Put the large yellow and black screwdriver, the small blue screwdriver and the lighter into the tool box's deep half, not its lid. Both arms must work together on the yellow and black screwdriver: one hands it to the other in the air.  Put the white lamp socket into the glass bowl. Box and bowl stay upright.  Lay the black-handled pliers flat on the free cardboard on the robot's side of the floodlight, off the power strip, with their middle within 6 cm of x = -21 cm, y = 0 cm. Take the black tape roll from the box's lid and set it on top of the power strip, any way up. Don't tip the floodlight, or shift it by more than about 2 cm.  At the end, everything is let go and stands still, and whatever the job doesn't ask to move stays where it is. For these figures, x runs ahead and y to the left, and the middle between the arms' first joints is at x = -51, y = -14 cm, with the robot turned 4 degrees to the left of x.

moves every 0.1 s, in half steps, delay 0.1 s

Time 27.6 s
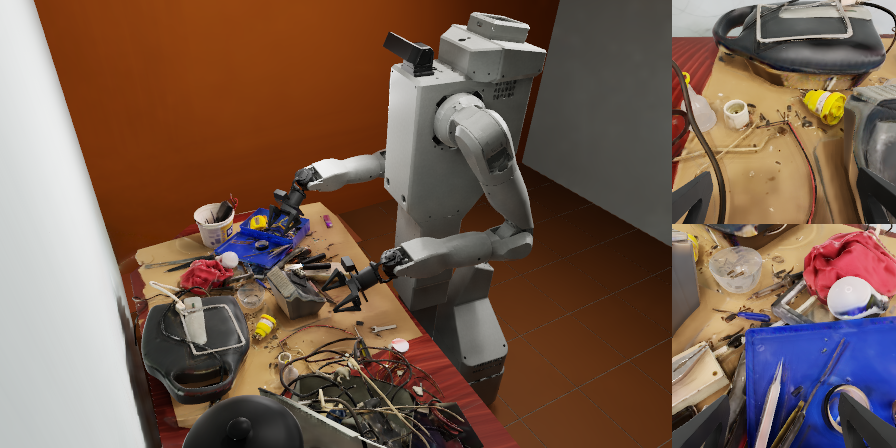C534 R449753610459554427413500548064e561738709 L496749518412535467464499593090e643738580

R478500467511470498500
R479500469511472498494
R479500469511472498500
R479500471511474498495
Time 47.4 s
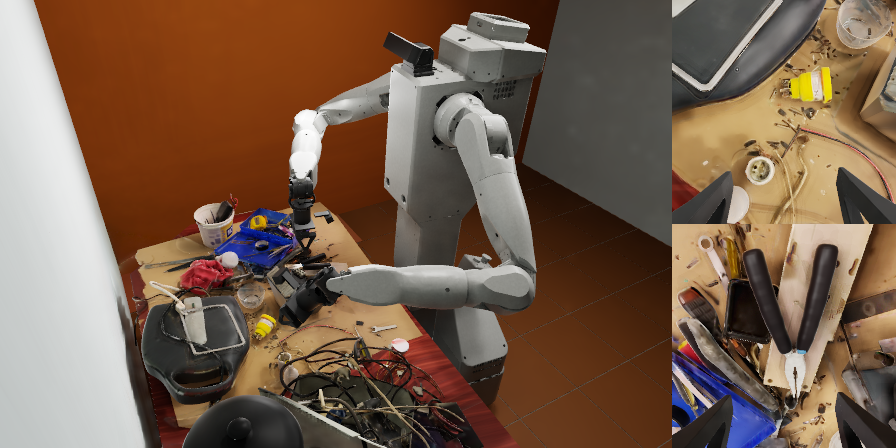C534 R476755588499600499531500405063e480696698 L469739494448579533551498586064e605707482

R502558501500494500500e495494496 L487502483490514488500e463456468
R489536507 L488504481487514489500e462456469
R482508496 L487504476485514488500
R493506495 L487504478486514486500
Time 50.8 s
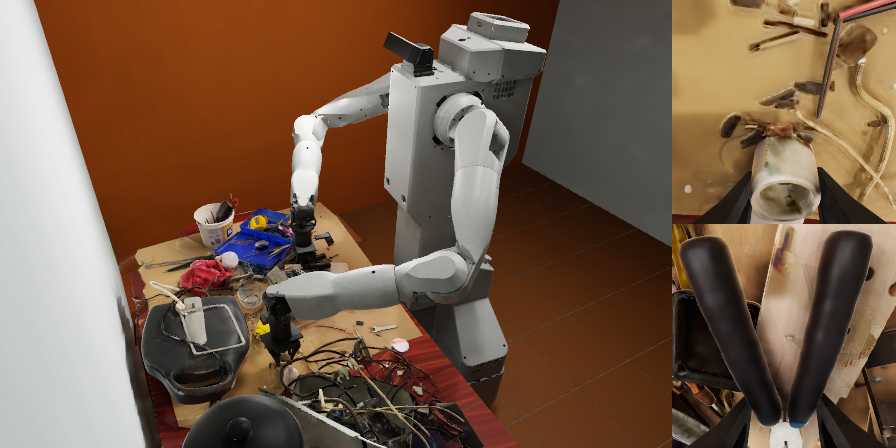C534 R474773587499600500531500405040e480698694 L466777485503600493587500550039e569698482

R508506501500500500460 L501500503500500500462
R506506500501500498460 L501500503500500500462
R506504502
R506504502
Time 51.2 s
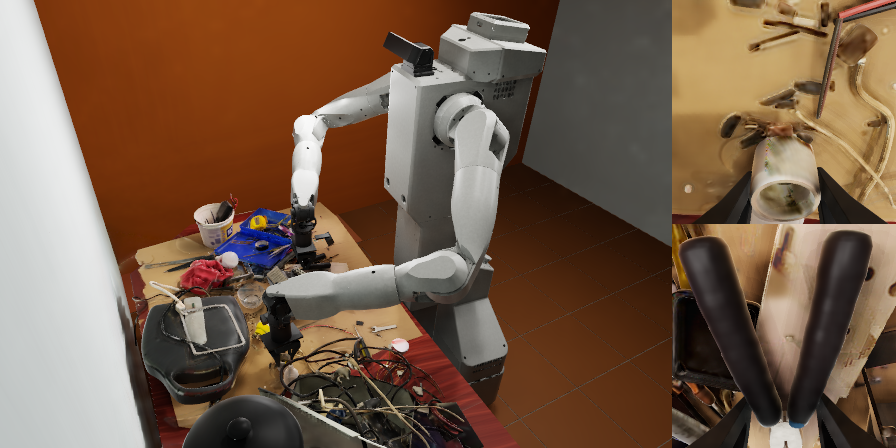C534 R474773587499600500531500405040e480699694 L466777485503600493586501550039e569697481

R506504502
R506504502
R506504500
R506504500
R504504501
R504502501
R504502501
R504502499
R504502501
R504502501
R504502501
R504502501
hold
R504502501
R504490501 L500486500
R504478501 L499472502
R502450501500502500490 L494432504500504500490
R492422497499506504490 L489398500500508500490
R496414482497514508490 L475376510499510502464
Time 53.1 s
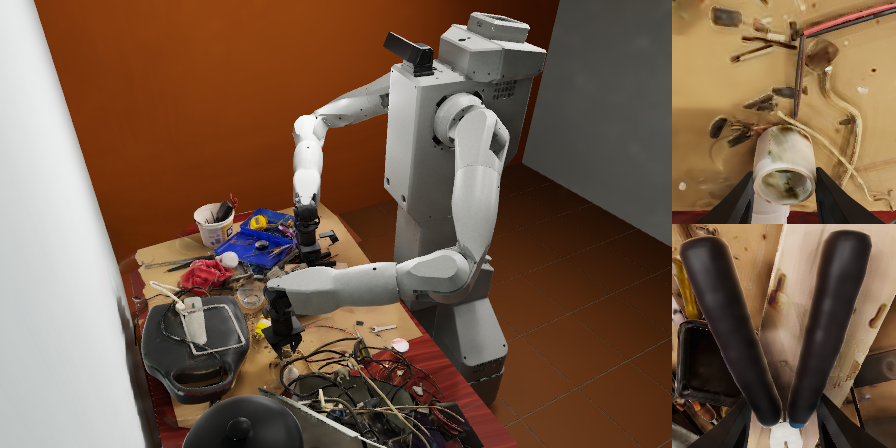C534 R481769588504600501530500404040e480698694 L467768489506600496588496548020e569694480

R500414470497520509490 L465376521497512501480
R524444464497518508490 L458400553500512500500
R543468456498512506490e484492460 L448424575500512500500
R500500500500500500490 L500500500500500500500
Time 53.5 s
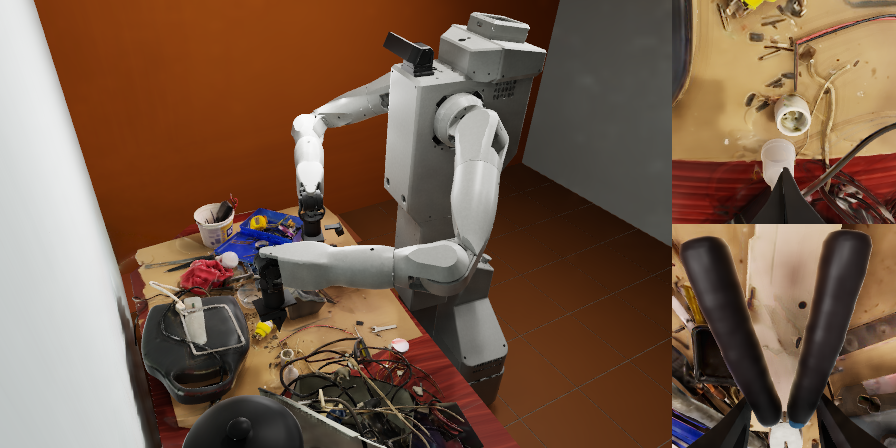C534 R487761583501600501515501401040e479697692 L461748496507600495591496542000e566688477

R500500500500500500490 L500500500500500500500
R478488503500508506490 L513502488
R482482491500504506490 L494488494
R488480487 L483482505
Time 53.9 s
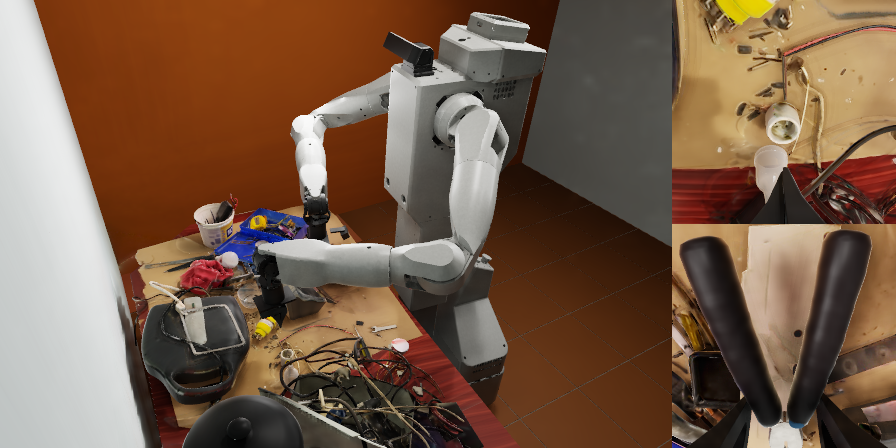C534 R489763585504600502516502401040e479697691 L463750496509599495590494542000e564688478

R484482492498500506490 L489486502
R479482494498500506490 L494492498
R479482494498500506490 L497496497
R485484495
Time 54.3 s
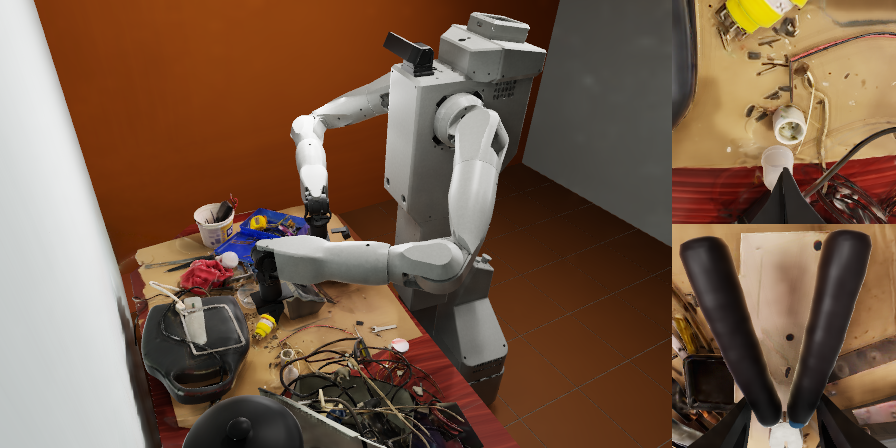C534 R489762584503600502516501401040e478697690 L461749496507600495591495542000e563687478

R488490498
R494494498
hold
hold
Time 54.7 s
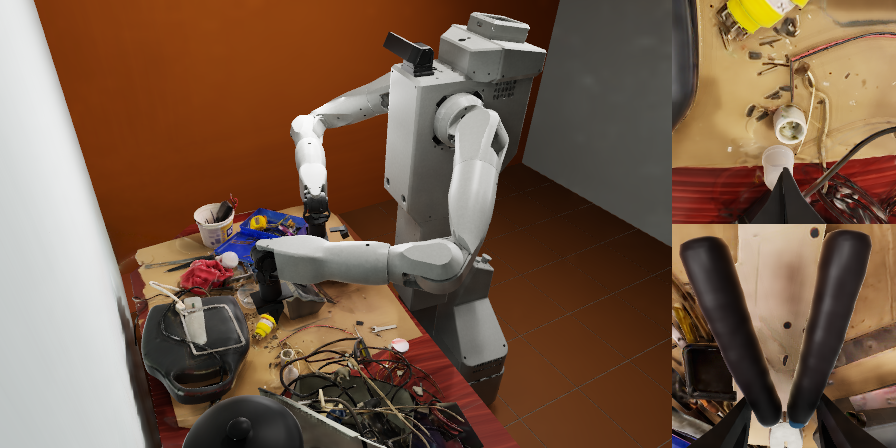C534 R487761583502600501516501401040e478697690 L461748496507600495591496542000e563687478

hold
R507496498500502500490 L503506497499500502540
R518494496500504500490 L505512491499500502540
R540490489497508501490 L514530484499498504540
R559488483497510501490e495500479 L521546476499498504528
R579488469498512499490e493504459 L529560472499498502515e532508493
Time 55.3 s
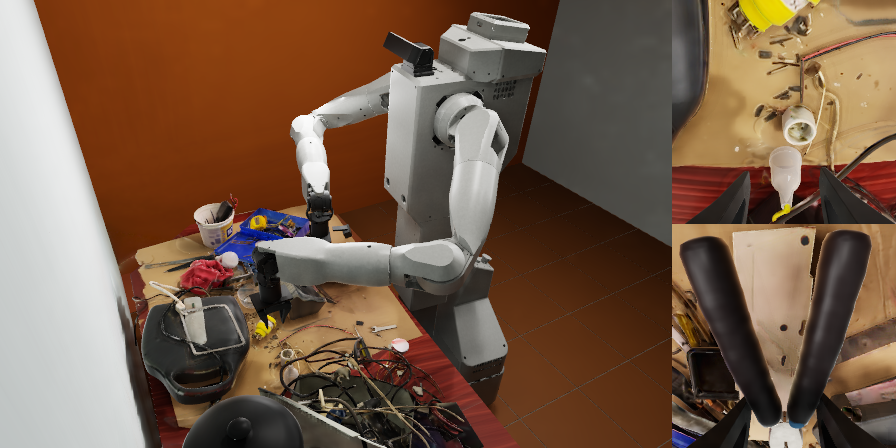C534 R492759582500600500509500400040e478697687 L461752494503600493591500542052e565688478

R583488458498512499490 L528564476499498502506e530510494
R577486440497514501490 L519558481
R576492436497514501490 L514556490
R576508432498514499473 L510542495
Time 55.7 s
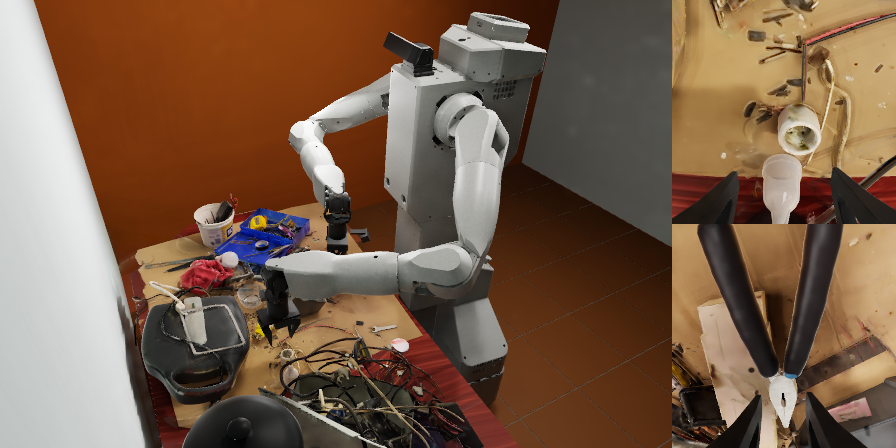C534 R507755572498600499498499400007e478700676 L464762489501600493590502544057e569691477

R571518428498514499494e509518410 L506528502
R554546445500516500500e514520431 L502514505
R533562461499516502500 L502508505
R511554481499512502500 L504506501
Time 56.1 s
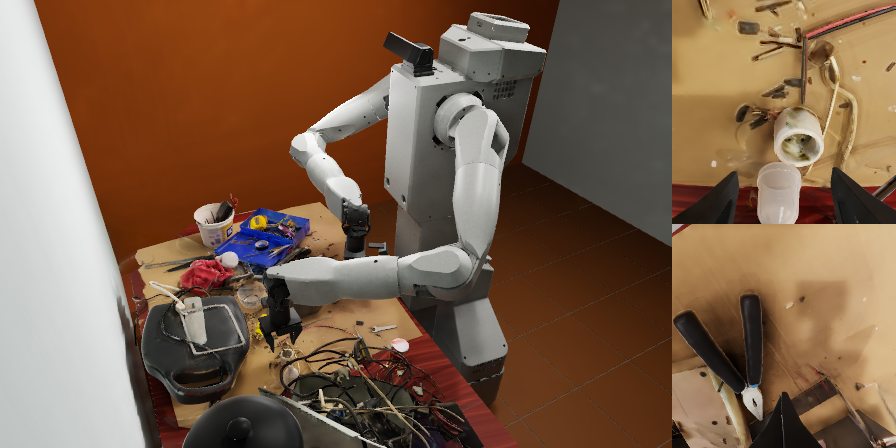C534 R517761559497600497487497401000e480704664 L465765489502600493590502544057e570692478

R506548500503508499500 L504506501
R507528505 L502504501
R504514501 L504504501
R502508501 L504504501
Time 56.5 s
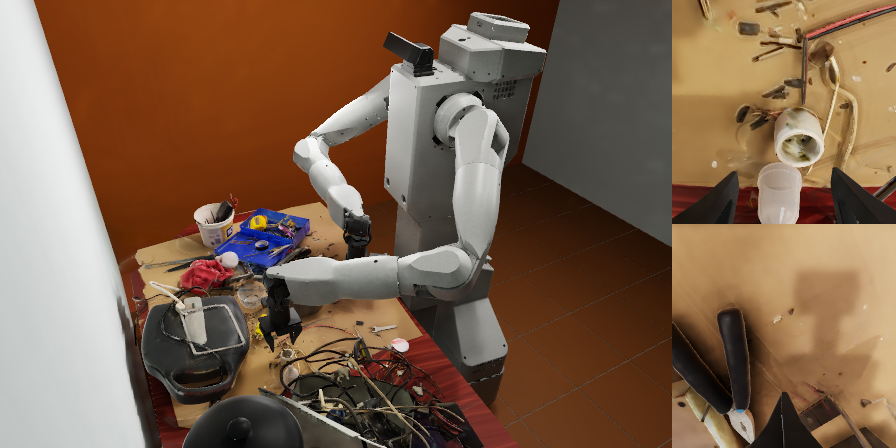C534 R518767560497600499484498401000e482707662 L465765489501600493590502543057e570692478

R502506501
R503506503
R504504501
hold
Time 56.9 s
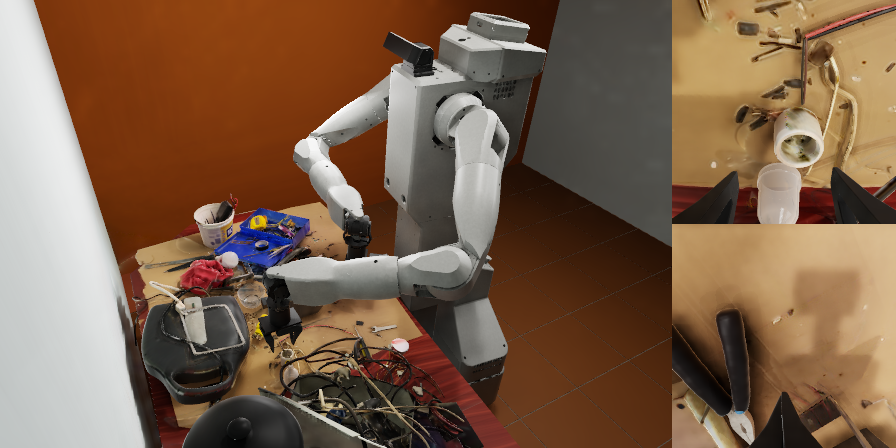C534 R518767560498600499484498401000e483707662 L465765489502600493590502543057e570692478

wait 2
R499502508500500500532 L502506501
R501506515500498500532 L504510501
R504510531501498498523 L509520503
R507516547501498496505 L513528505
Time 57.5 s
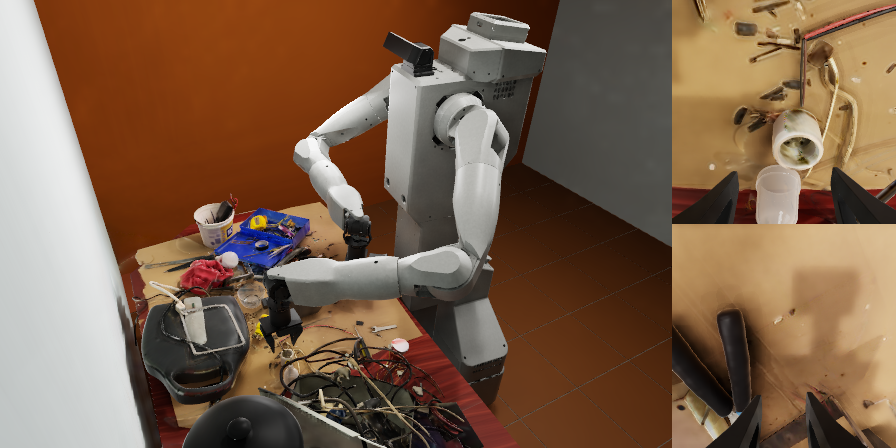C534 R518768562497600498484498401031e483708665 L465767489501600493590502543057e570693478

R507530547 L514534503501498496500
R507540541503498497500 L510538501
R506544524 L504532499
R504542508e529532515 L502528501
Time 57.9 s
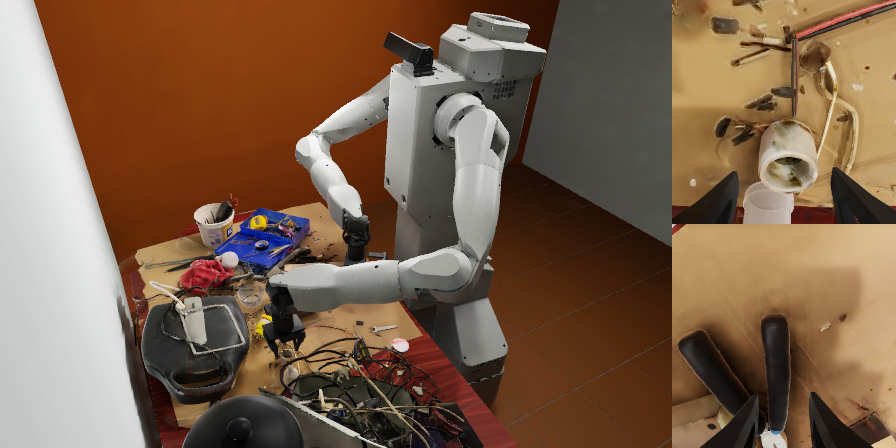C534 R518775570499600499485499401031e485710672 L467773489502600493590501544057e571695479

R503534499e531534509 L501522503
R509530503 L502518501
R509520505 L502512501
R502510501 L502508501
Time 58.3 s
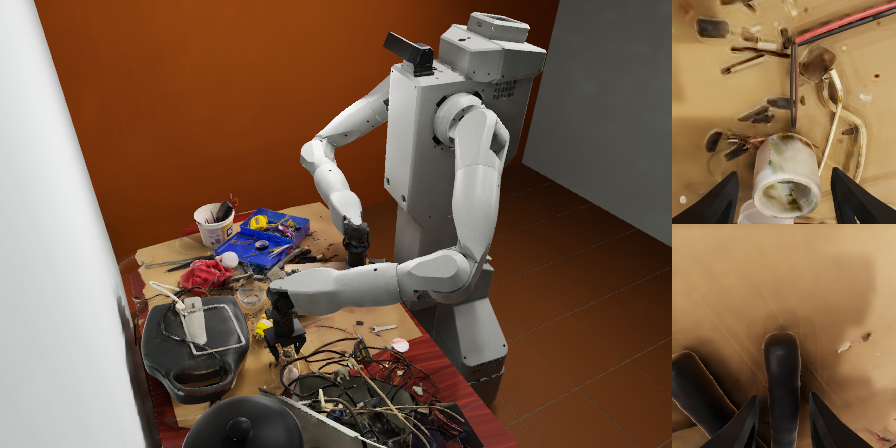C534 R518781570499600500484500401031e488714673 L467777489503600493590500544057e571696480

R501502498500498500469 L500504500500500500460
R503500497500498500469e510510501 L499502502500502500460
R503498499500498500482e509510503 L499502502500502500460
R506502500501500498482 L500502500500500500462
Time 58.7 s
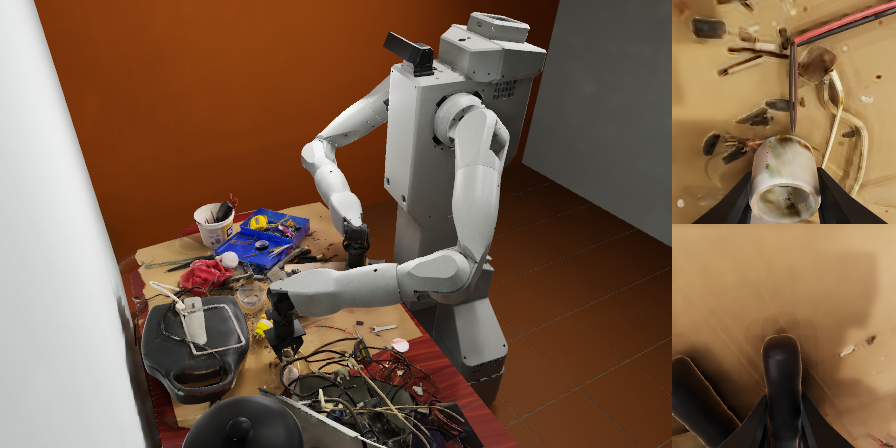C534 R518781569499600499485499401019e489715673 L467777489503600494590501544038e571697480

R504500501501500498482 L500502500500500500462
L500502500500500500462
hold
hold
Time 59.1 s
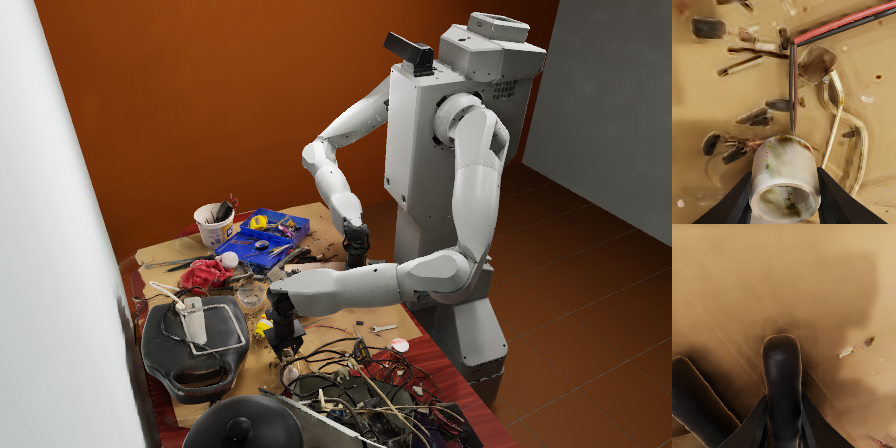C534 R518781570499600500485499401019e490715673 L467777489503600494590500544038e571696480

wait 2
R502494501 L499486502
R501486498 L499470502
R508476488 L499432504500502500490
R516466474497502501490 L494396506500504500490
R528470451497506501490 L479376512498506499490
R537478437497508501490 L467372520497508501490
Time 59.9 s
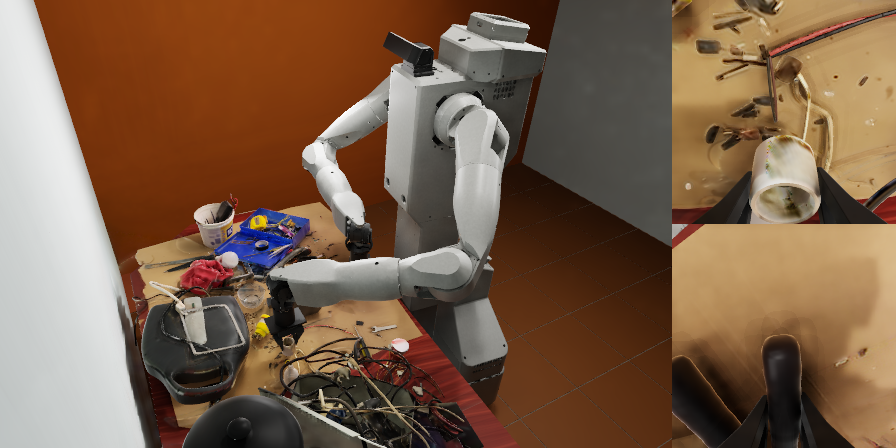C534 R522778567500600501483501401019e491716669 L468763493506600495591497541038e569691478

R538492435497508501490 L455394550499508502490
R537502443497508501490 L447418577500508500490
R524516468 L440450595501510498490
R512526485 L436468607501510498490
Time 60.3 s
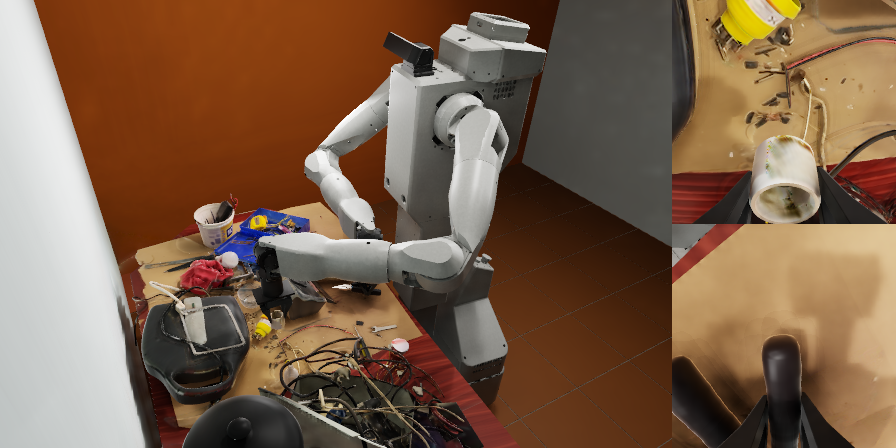C534 R530778556500600499478499402019e493719659 L459747505506600494593496536038e559686479

R499520496 L434480606501506498490
R494514498 L436488600501504498490e415482546
R497502497 L436488594500504500490e418476545
R497500497 L436480590500504500490
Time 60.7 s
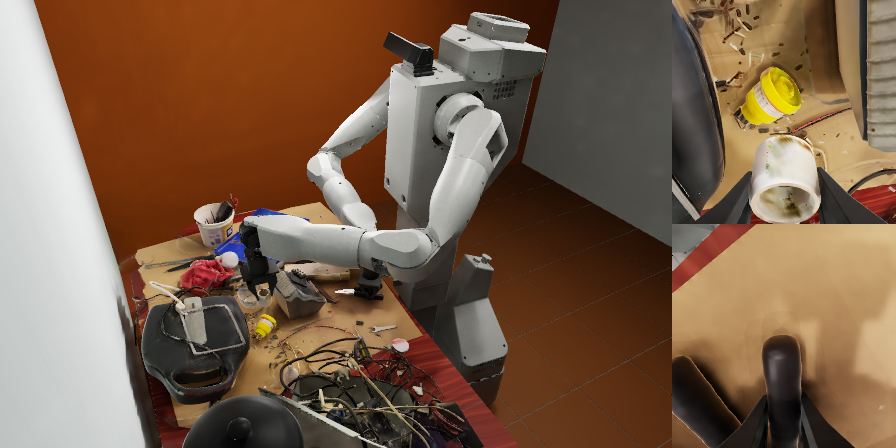C534 R530781556500600501478501402019e495720658 L449748525510599494594492532038e544685489

R495498496497500501514 L434476585
R497498497497500501514 L439484587502504501490
R497500497497500501512 L449494590
L450500591501504498490e431478567
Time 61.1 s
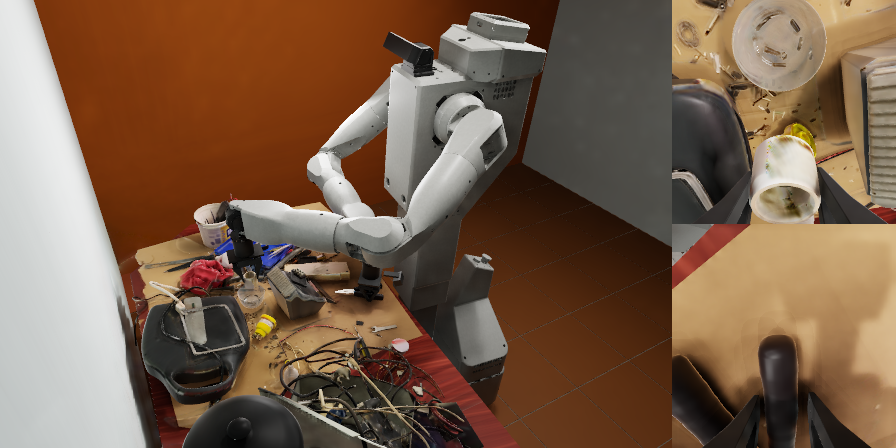C534 R530781556500600500478500402031e495720658 L436745541509599495595493530038e530684500

L466528566499504496490e449488554
L473542539
L484540515
L504540495
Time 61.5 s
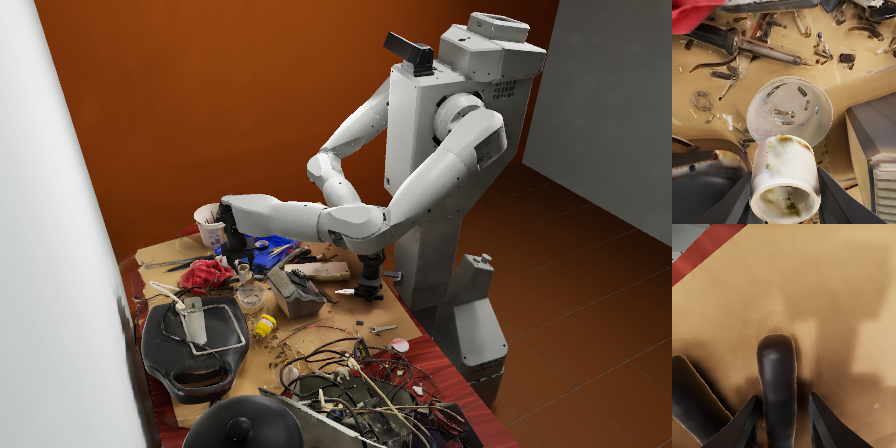C534 R530781556500600499478499402031e495720658 L430753553510599494596492527038e523684510

Re508506503 L505518491
Re508506503 L499500496e499492496
R503502503 L495490496
L496486494
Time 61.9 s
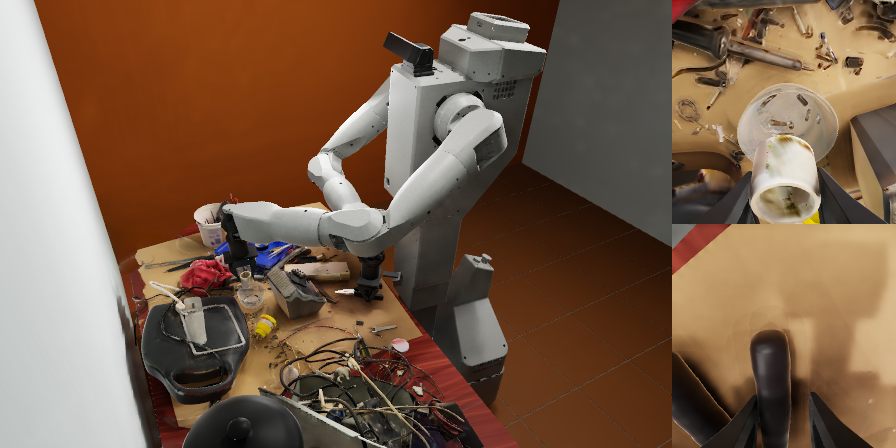C534 R529781555499600498478498403031e496721659 L432757552511599494596491527038e523686511

L496488494
L498492495
L499494497
L498494499
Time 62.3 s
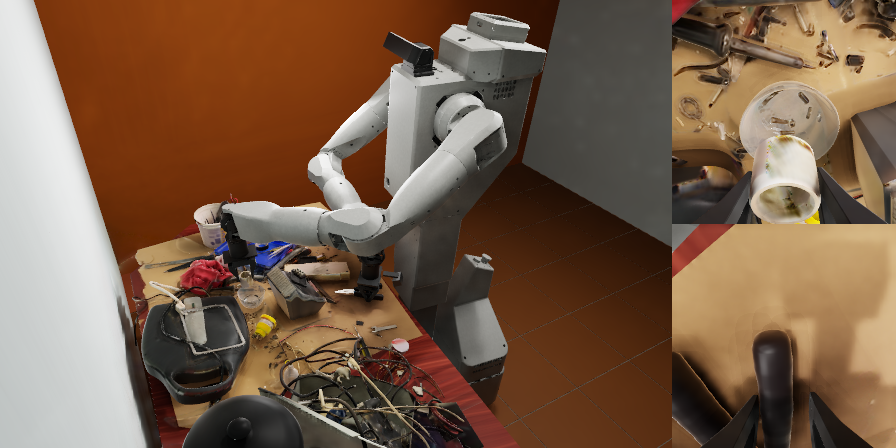C534 R529781555499600499478499403031e496721659 L431757551511599494596491528038e523686510

L498494499
L497496501
hold
hold
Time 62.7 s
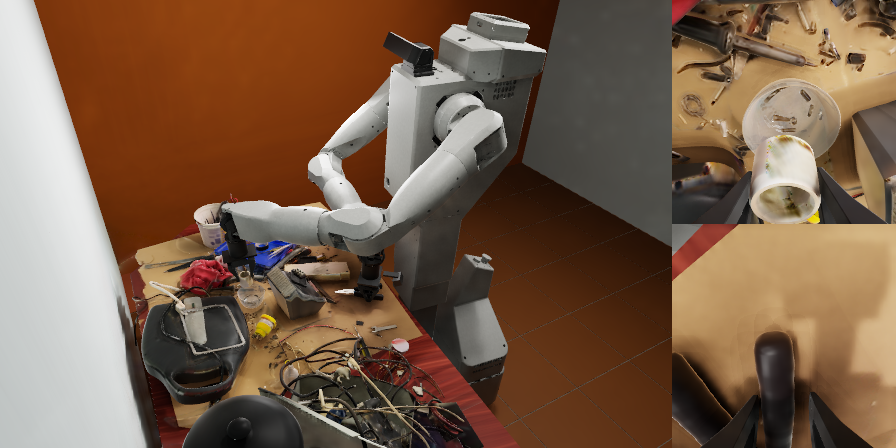C534 R529781556499600499478499403031e496721659 L431756551510599494596492528038e523686510

hold
L504508501
L506514502
L509534503
L514552503
L516564502
L514566497
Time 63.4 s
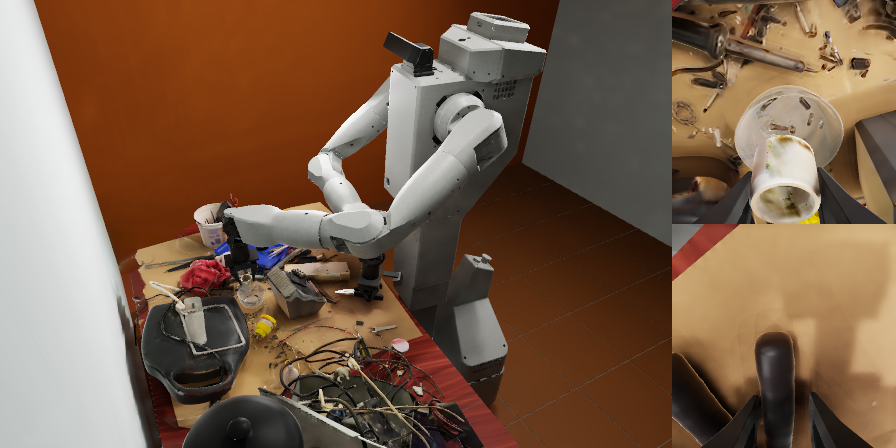C534 R529781556499600499478499403031e496721659 L433763551510599494595492529038e524689511

L509556499
L507542505
L504526506
L501514503
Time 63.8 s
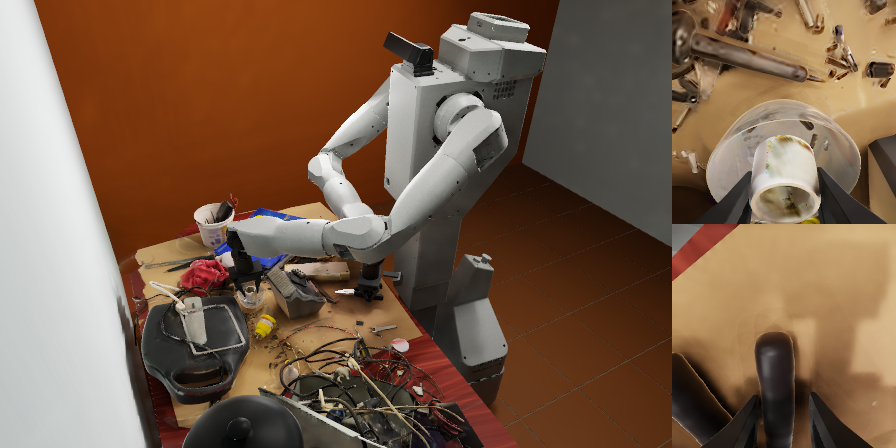C534 R529781556499600499478499403031e496721659 L434772550511599494595491529038e526693513

L500508500500502500514
L500504500500502500509
L499502502500500500507
L499502504
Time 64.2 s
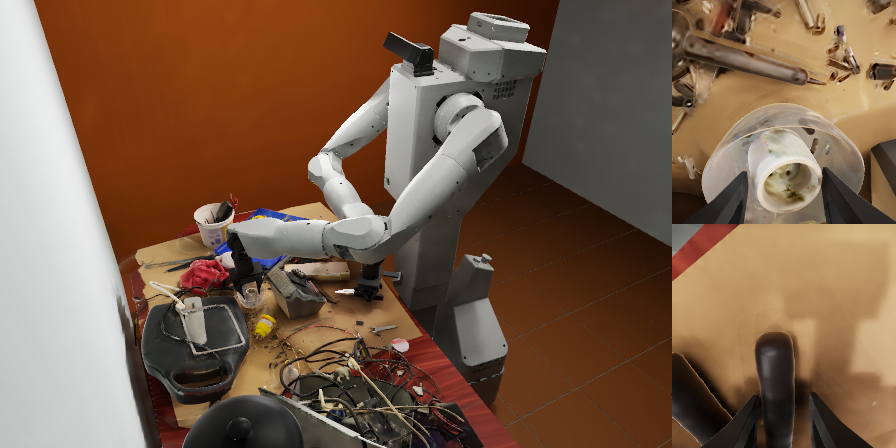C534 R529781556499600499478499403031e496721659 L434773550511599494595491529046e526694513

L499502502
hold
hold
hold
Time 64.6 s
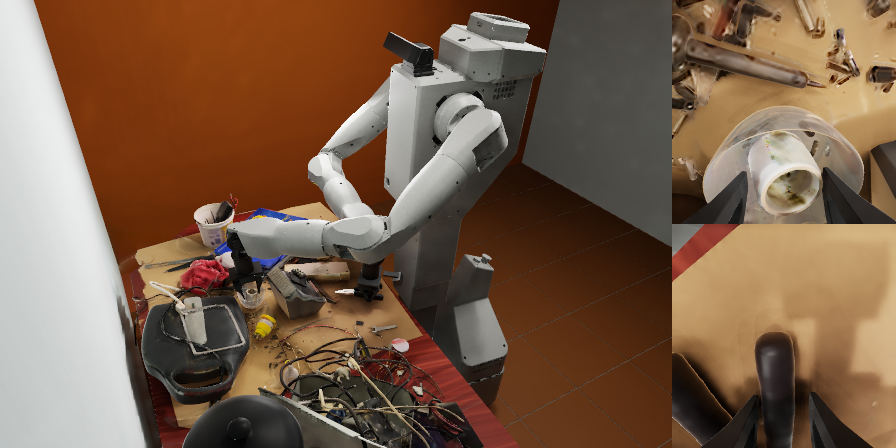C534 R529781556499600499478499403031e496721659 L434772550511599494595491529046e525692513

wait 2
L499486502
L497468503
L494430500
L492398497501500503500
L510398465502500505500
L529414432503498503500
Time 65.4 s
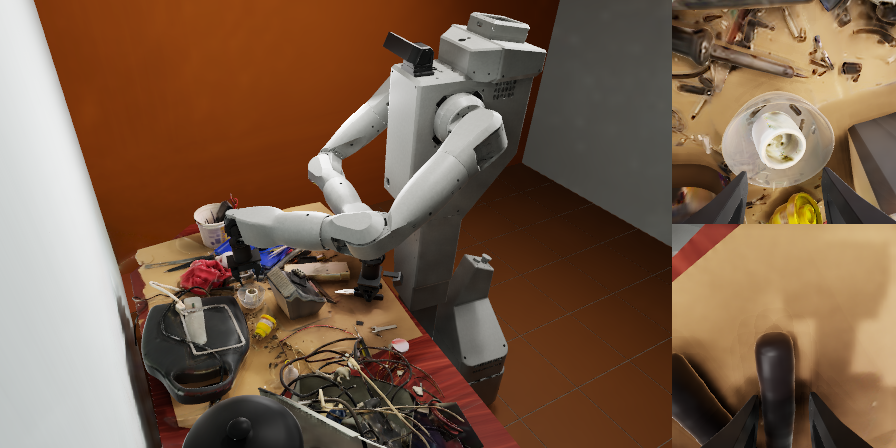C534 R529781556499600499478499403031e496721659 L433756552509599495596493527046e527687507

L551458406504496501491
L558490398502496501491
L567506403503498499491e573484422
L568508410e572482428
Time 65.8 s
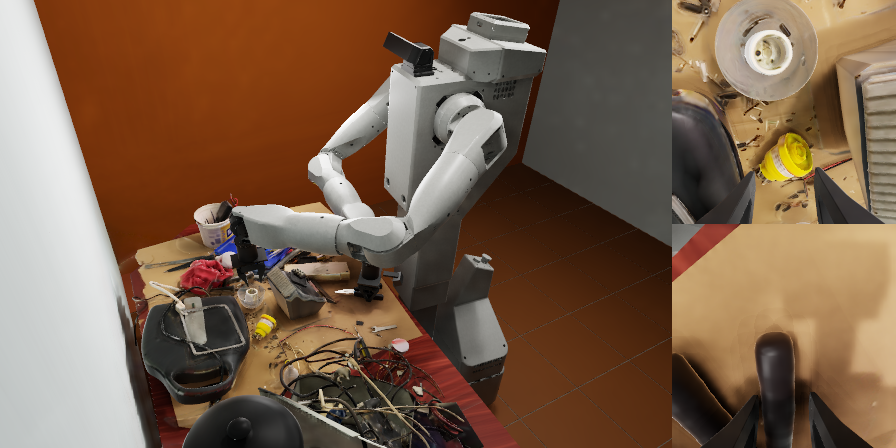C534 R529781556499600499478499403031e496721659 L444750533508600498595492529035e538682492

L566502405502498501493
L563500401501498503495
L569502402502498501492
L574506395503498499495
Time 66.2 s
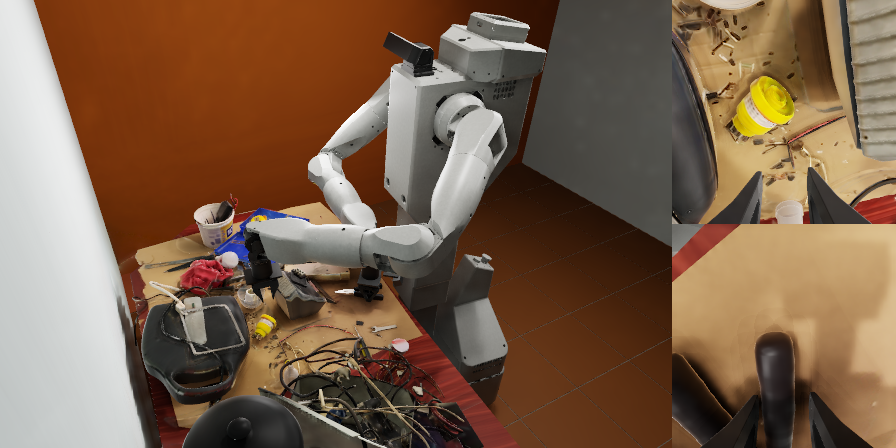C534 R529781556499600499478499403031e496721659 L456750516507600499595493529025e553679480

L575514393504498499492
L575524391504496501495
L561566418504496501495
L548604449
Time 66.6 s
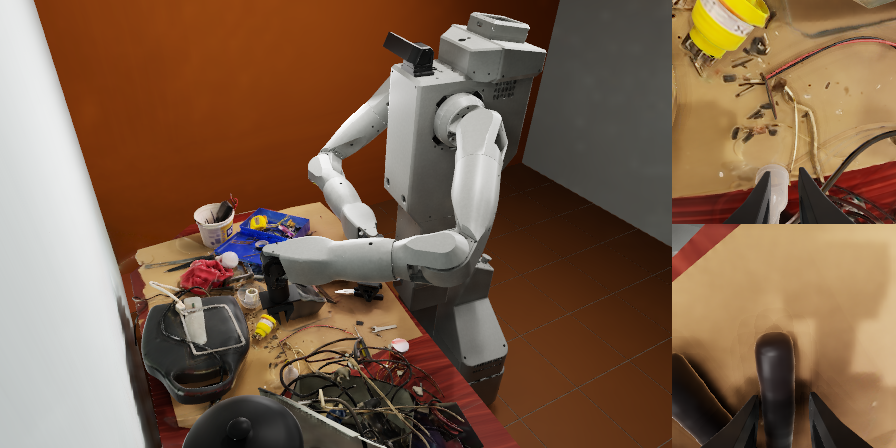C534 R529781556499600499478499403031e496721659 L468755495505600502595495531017e567679473

L530606487
L521590514504502495500
L508554518
L500526511
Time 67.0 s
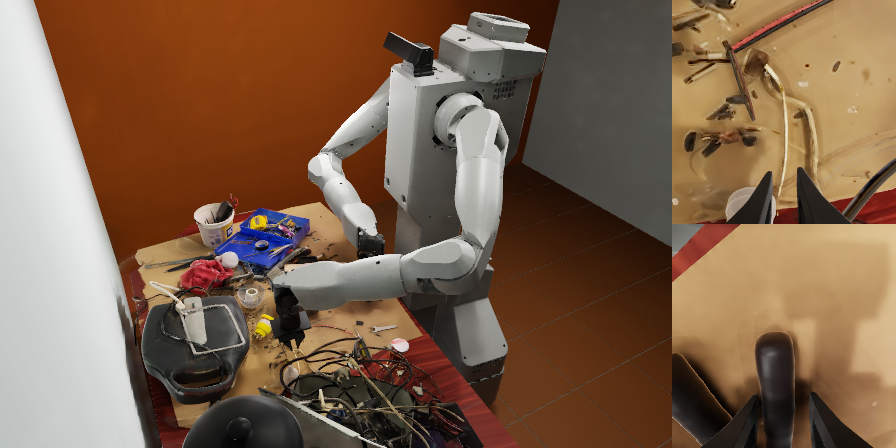C534 R529781556499600499478499403031e496721659 L472772494506600503595493530015e571684473

L501508503
L503504499
L503502497
L503502499
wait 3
L503508497
L506514496
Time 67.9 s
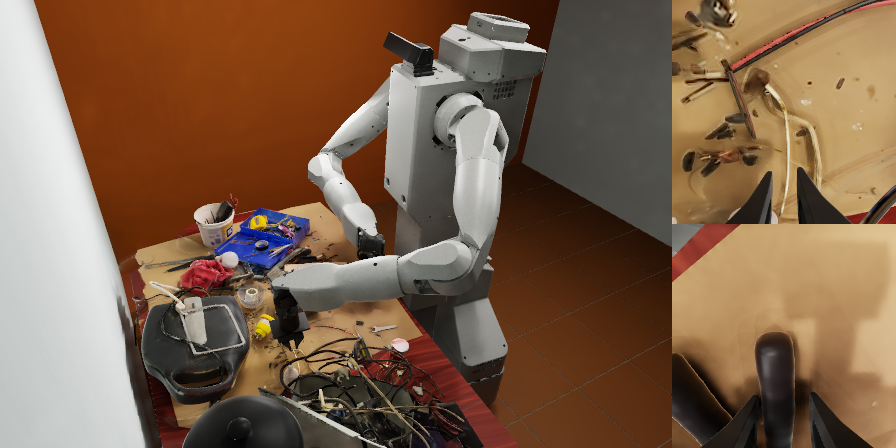C534 R529781556499600499478499403031e496721659 L472773494506600504595493530015e570686474

L508528494
L509540499
L508540501
L509534505
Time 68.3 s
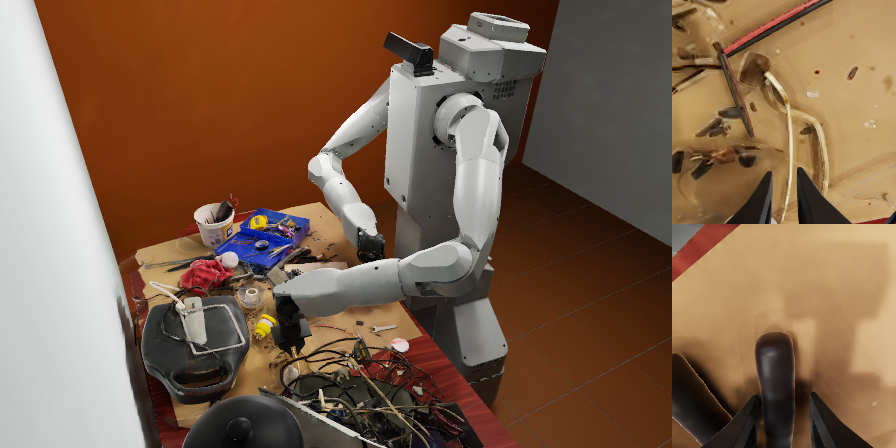C534 R529781556499600499478499403031e496721659 L473778491506600503595494531015e571687475

L503522510
L501514509
L501508504500500500485
L501504503500500500485
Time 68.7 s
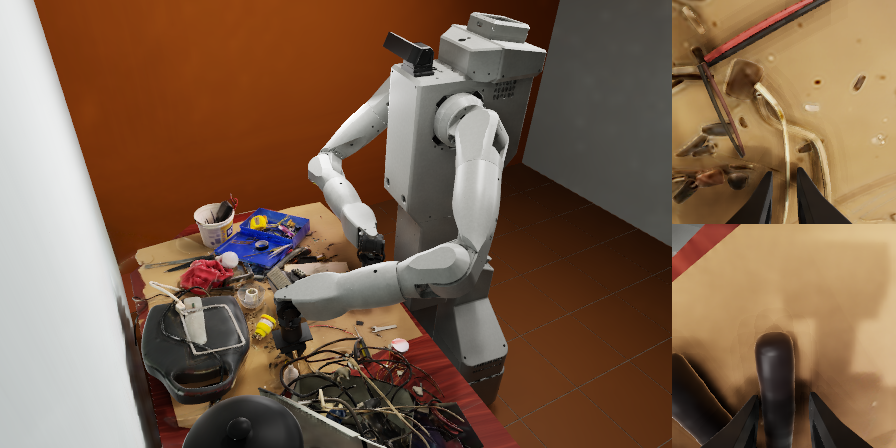C534 R529781556499600499478499403031e496721659 L473781493506600503595494530003e571688476

L501504503
L501504503
L501502503
L501502503
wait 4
L501496503500498500499
L503490503
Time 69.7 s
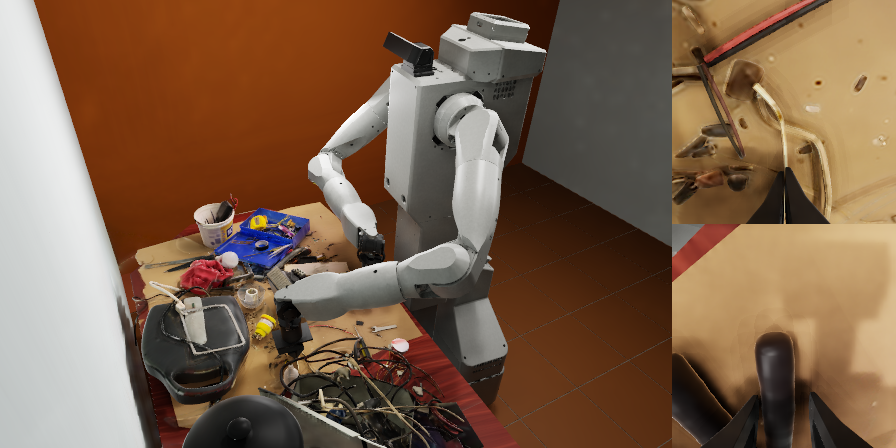C534 R529781556499600499478499403031e496721659 L473781493506600503595494531001e571689476

L507484498501486496499
L509478499504478495500
L509480499505466491500
L506484494507458487500
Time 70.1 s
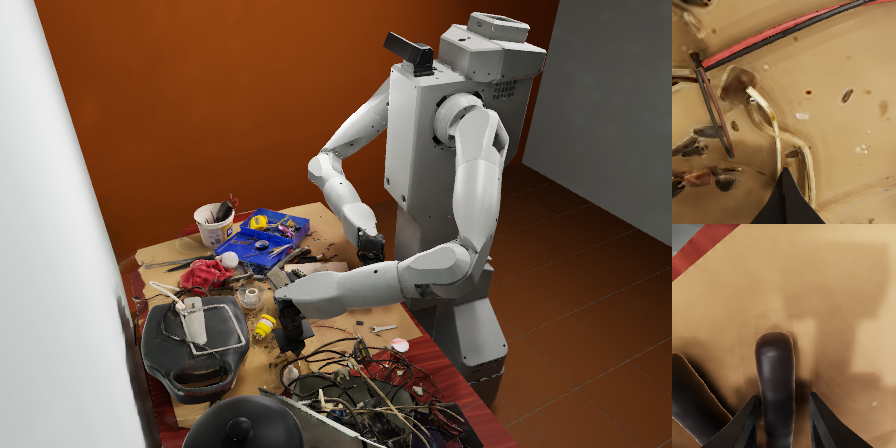C534 R529781556499600499478499403031e496721659 L475779495509599506589489544000e571689476

L506490496508460488500
L506496494508462490500
L505496498507472492500
L503496499504482495500
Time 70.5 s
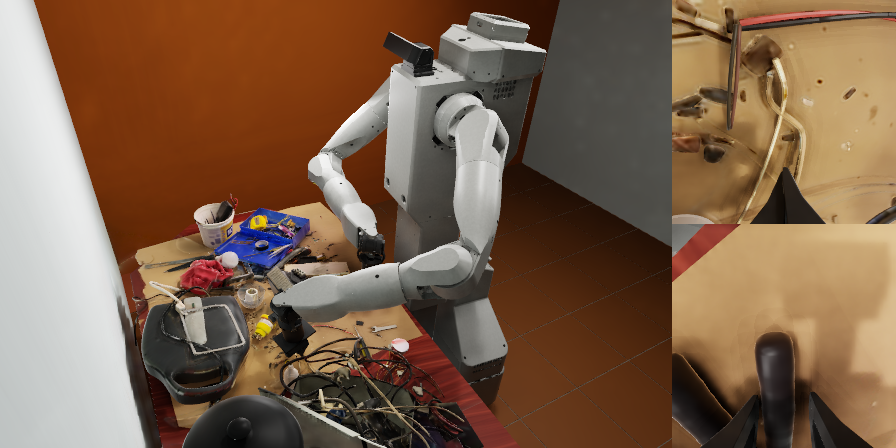C534 R529781556499600499478499403031e496721659 L478779494515598515573479565000e572690476

L497494497503490499514
L494492498502496501513
L493492495499498502511
L493492495
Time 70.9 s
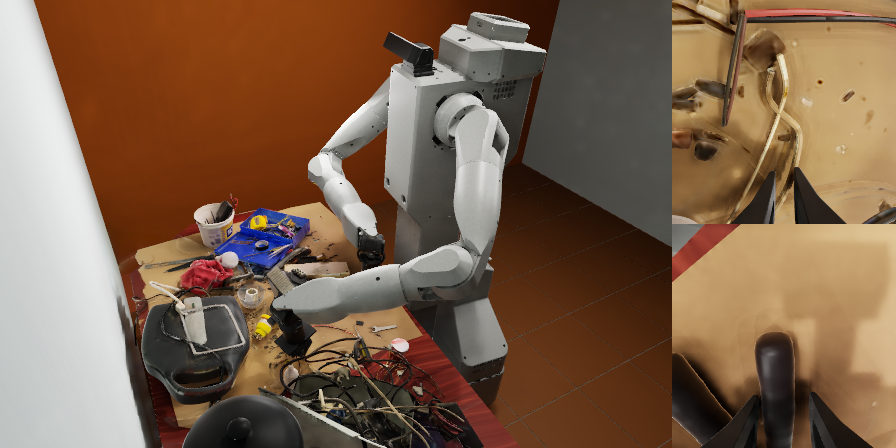C534 R529781556499600499478499403031e496721659 L478779494515597516571478567012e572690476

L494492498
L494492498
L495494496
L499498497
hold
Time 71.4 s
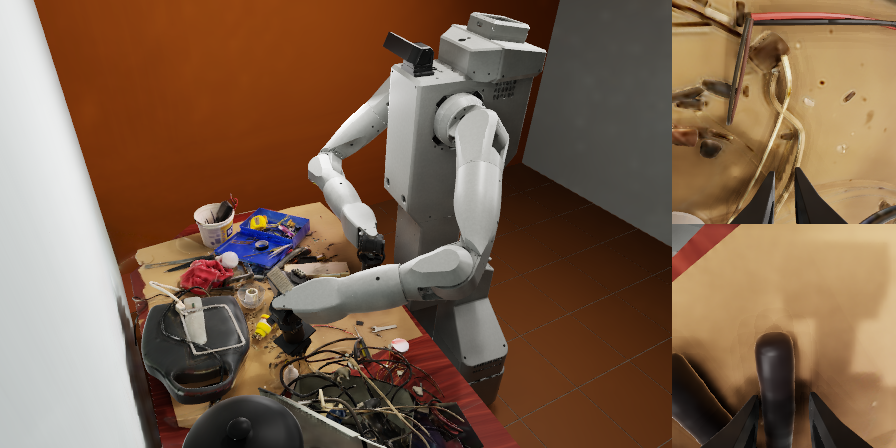C534 R529781556499600499478499403031e496721659 L477778494515598517570478568013e571690476

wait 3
L495500496496508499487
L490500492493516495487
L478498486485530495500
L466496482479540494500
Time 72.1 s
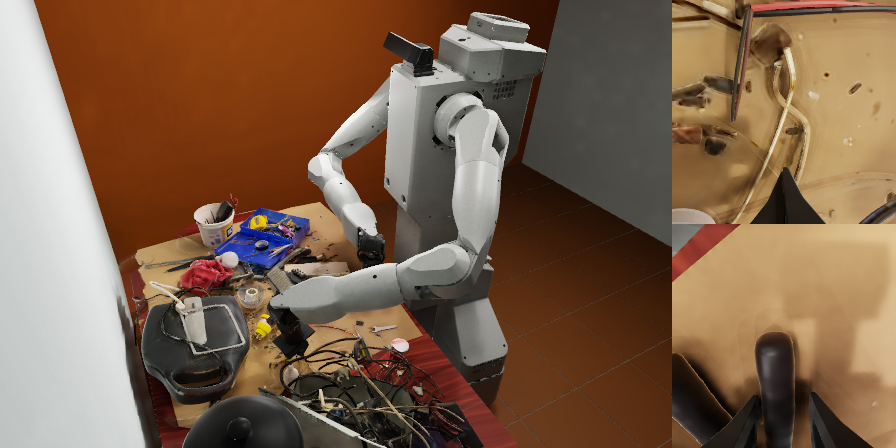C534 R529781556499600499478499403031e496721659 L477779491519598509577479561000e568689477

L468506489482532496500
L472516494488522498500
L490522499494512498500
L504522499
